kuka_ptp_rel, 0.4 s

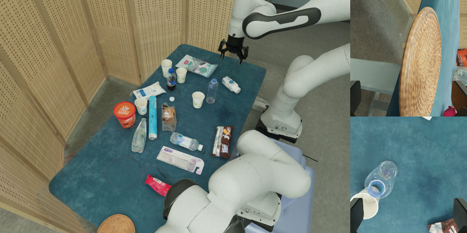R joints 0 -41 0 -154 0 113 46, 326 -254 312, -1 0 -100, -100 2 1, 85. L joints 66 62 9 -82 -61 88 16, 361 713 3, 64 -67 -38, 26 -27 93, 85. Camera 106 699 997, 32 -55 -78, -86 -50 0

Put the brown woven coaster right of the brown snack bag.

L: PTP_REL {A1 0.38, A2 -0.03, A3 -0.48, A4 0.07, A5 0.33, A6 0.19, A7 -0.16}
L: GRIP(85.0)
